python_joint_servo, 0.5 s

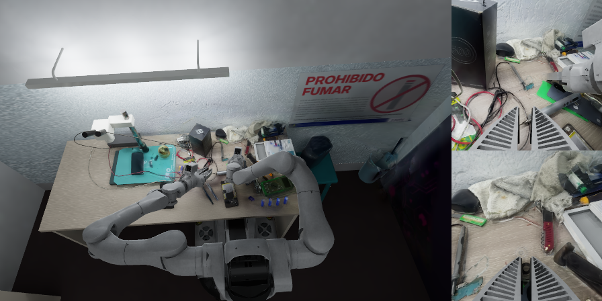R joints 12 -3 -140 -92 159 36 -52, 652 -45 17, 68 -16 -71, -24 -97 -1, 12. L joints 20 87 96 -132 -89 10 14, 534 135 94, 64 -49 -59, -46 -86 21, 18. Camera -146 49 1367, 53 -1 -85, -6 -100 -2
right.servo_j([0.212, -0.056, -2.450, -1.611, 2.770, 0.630, -0.904])
right.gripper.move(0.012)
left.servo_j([0.355, 1.527, 1.673, -2.301, -1.547, 0.172, 0.246])
left.gripper.move(0.018)

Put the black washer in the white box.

right.servo_j([0.263, -0.075, -2.432, -1.656, 2.786, 0.610, -0.921])
right.gripper.move(0.009)
